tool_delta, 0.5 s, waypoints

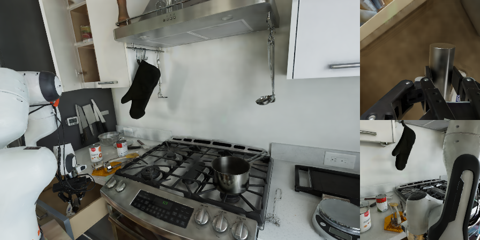R -616 633 825, 0 100 -2, -91 0 -41, 31. Camera 546, -2 24 97, 100 7 0

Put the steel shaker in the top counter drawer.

R493498554500498499469
